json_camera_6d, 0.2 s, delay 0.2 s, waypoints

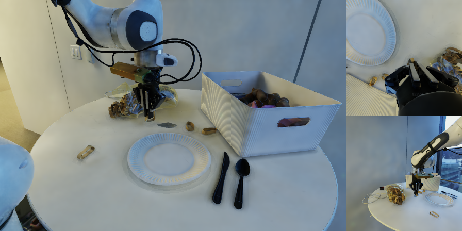R -84 -6 675, -4 90 44, -78 -30 54, 12. Camera 346, 4 -90 -44
{"arm": {"position": [-0.084, -0.006, 0.675], "rotation": [-0.622, 0.324, -0.712, -0.782, -0.303, 0.545], "gripper": 0.012}}

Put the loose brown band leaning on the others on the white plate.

{"arm": {"position": [-0.065, 0.007, 0.603], "rotation": [-0.627, 0.319, -0.711, -0.779, -0.296, 0.553], "gripper": 0.000}}
